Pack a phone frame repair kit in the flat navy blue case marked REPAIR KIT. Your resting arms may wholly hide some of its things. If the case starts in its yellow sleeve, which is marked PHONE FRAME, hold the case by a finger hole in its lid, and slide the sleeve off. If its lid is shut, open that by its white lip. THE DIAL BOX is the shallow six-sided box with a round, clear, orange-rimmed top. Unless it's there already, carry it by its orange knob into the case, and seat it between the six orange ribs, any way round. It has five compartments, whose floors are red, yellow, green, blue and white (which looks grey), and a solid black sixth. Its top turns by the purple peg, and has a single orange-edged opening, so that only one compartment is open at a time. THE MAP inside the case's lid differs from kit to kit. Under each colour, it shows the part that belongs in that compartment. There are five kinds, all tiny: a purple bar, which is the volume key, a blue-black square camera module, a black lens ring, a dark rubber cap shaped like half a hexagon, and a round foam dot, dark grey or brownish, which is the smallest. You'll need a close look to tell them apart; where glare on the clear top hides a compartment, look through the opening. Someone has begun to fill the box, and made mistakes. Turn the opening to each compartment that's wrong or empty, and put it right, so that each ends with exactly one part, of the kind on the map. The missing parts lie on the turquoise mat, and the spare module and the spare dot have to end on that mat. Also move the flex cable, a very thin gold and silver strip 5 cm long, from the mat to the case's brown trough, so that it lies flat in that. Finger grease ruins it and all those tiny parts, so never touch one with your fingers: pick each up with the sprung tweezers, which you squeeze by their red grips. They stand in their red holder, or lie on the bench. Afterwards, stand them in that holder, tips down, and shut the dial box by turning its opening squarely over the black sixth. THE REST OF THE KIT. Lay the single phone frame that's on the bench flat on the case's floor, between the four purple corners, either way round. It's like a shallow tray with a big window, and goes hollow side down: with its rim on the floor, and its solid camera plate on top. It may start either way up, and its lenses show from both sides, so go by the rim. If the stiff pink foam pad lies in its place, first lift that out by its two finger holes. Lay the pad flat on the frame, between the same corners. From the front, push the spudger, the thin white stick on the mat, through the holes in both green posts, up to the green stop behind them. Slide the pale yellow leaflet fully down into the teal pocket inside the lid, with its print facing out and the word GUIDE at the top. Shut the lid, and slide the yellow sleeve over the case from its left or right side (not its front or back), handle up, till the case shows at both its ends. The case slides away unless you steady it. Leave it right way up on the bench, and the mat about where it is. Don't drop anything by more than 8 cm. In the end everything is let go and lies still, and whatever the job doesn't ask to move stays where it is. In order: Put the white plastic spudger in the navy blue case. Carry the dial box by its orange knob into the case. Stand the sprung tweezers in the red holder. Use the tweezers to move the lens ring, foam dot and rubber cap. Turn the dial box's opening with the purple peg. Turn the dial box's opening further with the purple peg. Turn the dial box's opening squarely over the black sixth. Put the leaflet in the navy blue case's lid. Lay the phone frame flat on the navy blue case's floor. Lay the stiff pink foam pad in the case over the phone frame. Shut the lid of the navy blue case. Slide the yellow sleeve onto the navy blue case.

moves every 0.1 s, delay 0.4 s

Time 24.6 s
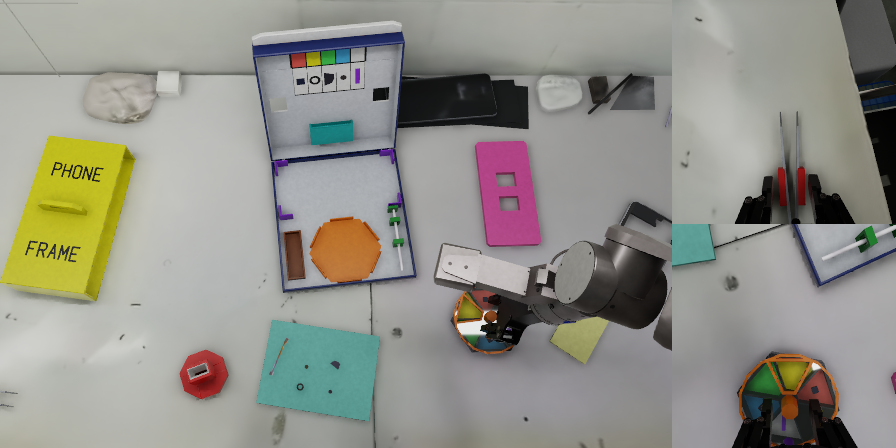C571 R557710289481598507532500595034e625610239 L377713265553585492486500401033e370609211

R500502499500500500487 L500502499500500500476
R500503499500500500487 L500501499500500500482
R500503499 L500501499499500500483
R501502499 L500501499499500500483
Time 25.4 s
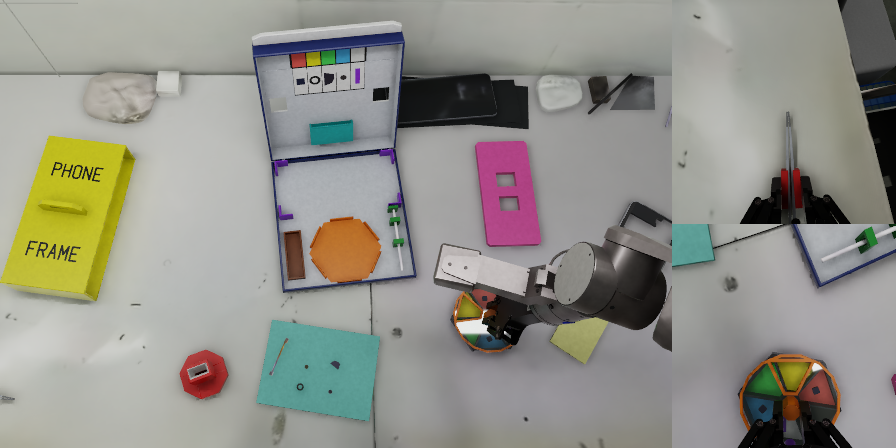C571 R556710289480598507532499595015e625610239 L377714265553585493486500401018e370610211

R501502498
R501502498
R501502499
R501502499
R501502498
R501502498
R501502499
R501502499
R501502498
R501502498
R501497499 L500496499
R501492499 L500491499
R500480500 L500479501
R499471501 L500470503
R486474510 L506476505505504500490
R474481517501499500490 L512486505508509500490
R468484518 L516490503508510499490
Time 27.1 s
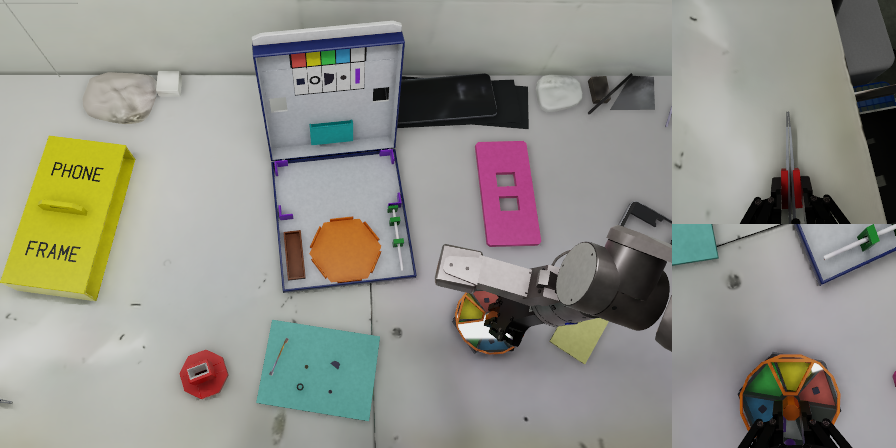C571 R557710289481598507532500595015e625609238 L377713264553585491486499401018e370609211

R479490512 L511493503505506499490
R478493511501498501490 L510493503505507499490
R472494514500498500490 L512491503507509499490
R466493517 L514490503508510499490
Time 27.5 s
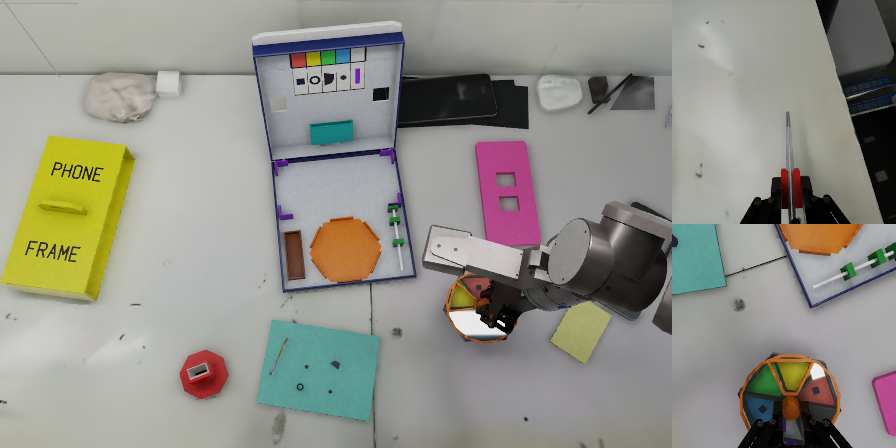C571 R552701291481598506532500595015e624607241 L379705264552585492479503402018e370605206

R477495512 L510493502506506499490
R477498511500498501490 L510493503506506499490
R472500514e476494525 L512492502507509499490
R466499517501498500490e471493528 L515491503508510499490
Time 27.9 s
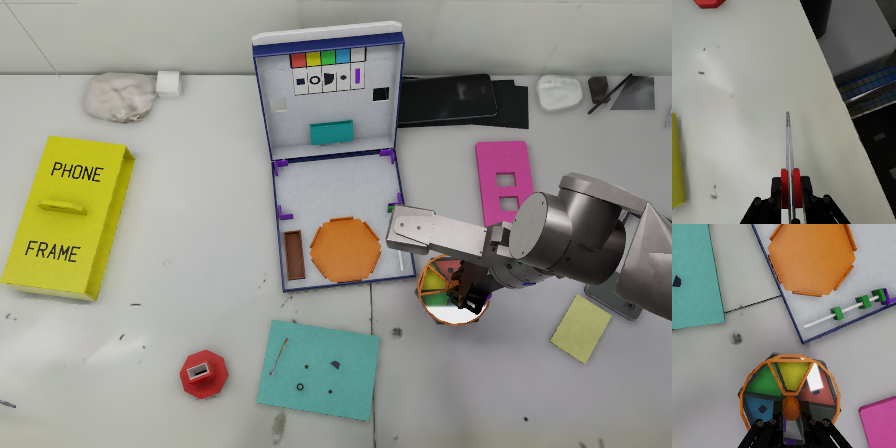C571 R540697297481598506530500595015e617606252 L384702265552585493467512407018e370604204

R478499513 L509493502505507499490
R477502512500498500490 L509493501505507499490e501494500
R472506514 L511493502507509499490e501494498
R466507515500498501490 L514493500507510499490
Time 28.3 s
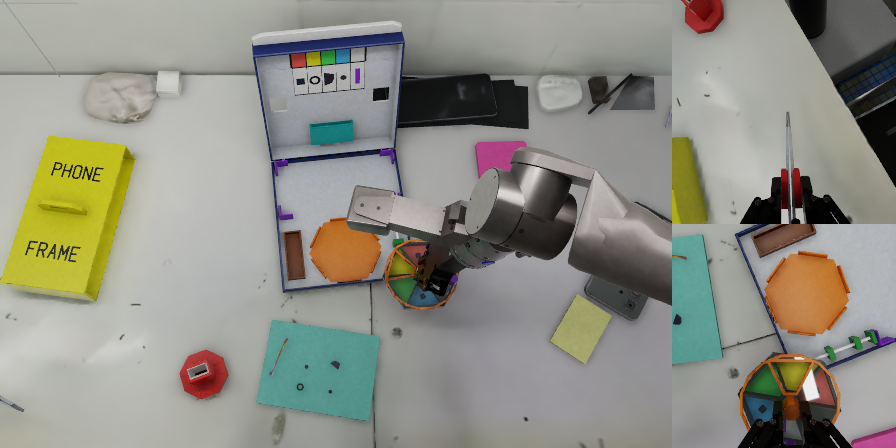C571 R530697303480598506528500596015e609606262 L389700265552585495456521412018e371602202

R477505509e477494514 L509494501504506499490
R478507509e476494513 L509493502505506499490
R476510516501498499490 L510493502507509499490
R469513516 L513492502507510498490
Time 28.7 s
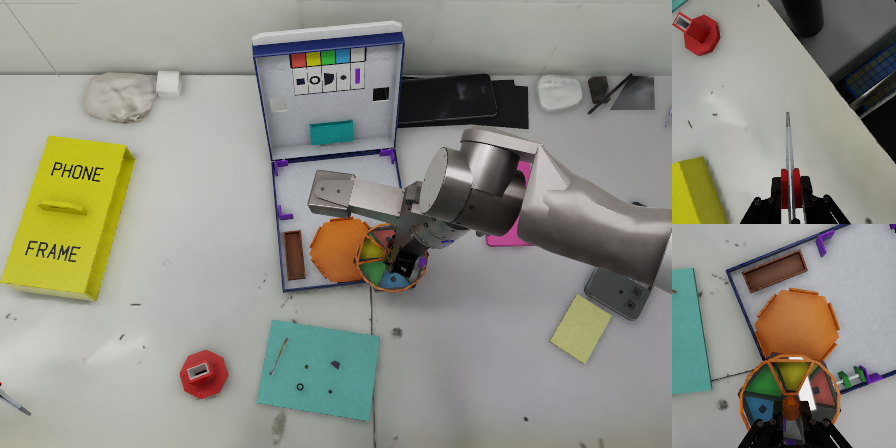C571 R521698308481598506527500596015e601606269 L392698266552585495448527419018e371600202

R479510508 L509494502505506499490
R491504502 L516491502507509499490
R497499500 L525487502510514499490
R498499499e496492501 L531484504512516498490
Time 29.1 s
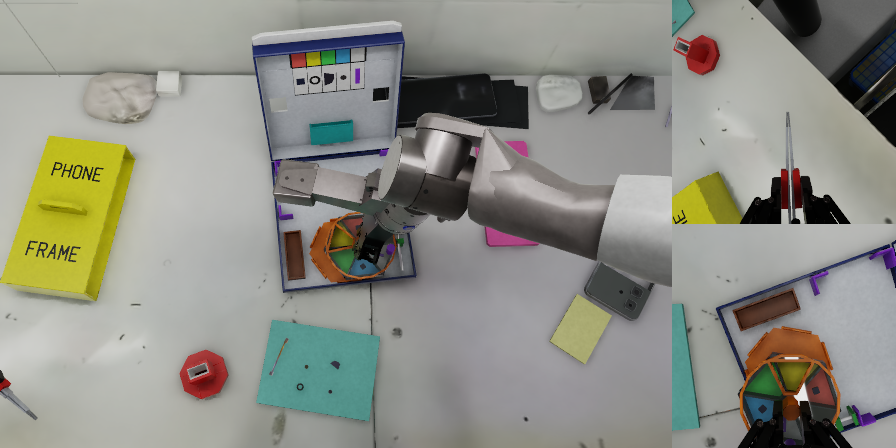C571 R511701313480598506525499597015e590605275 L396696266552585496439534428018e371600200

R498499499e495490501 L529485503512516498490
R500498502 L527486503511515498490
R499498501 L525487503511515498490
L524489502511516498490
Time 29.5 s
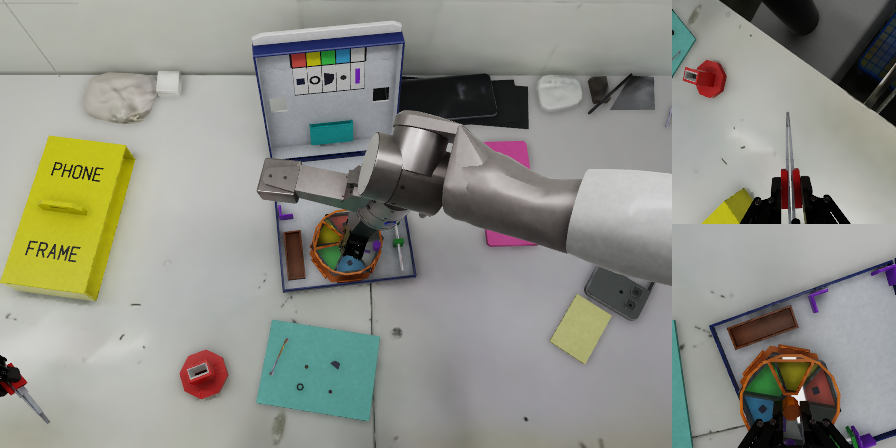C571 R506704316480598506524499597015e585607278 L402694266552586497429541442018e372600198

L523491500511516498490
L522492500511516498490
Re496491501 L522491502511515498490
Re496491501 L522491503511515497490
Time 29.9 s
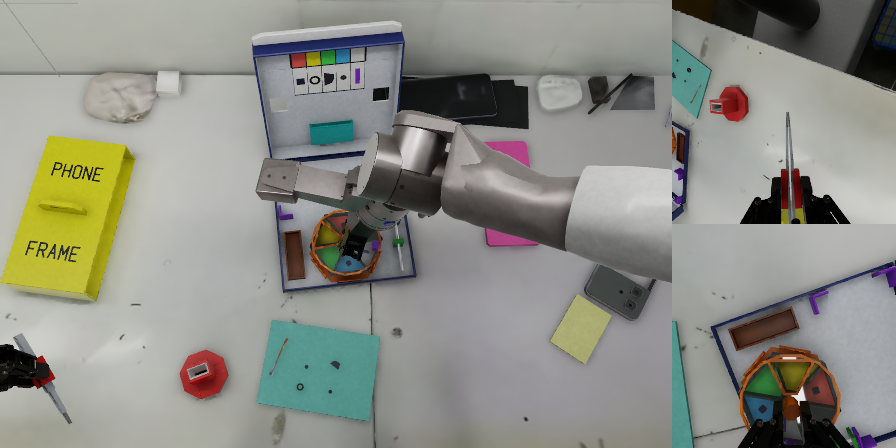C571 R506704315480598506524499597015e584605278 L414689267553585500419551471018e372601196

R502499502 L522492503512515497490e500497503
L522493502512514496490e500493502
L520495499511514497490
L519496500512514497490
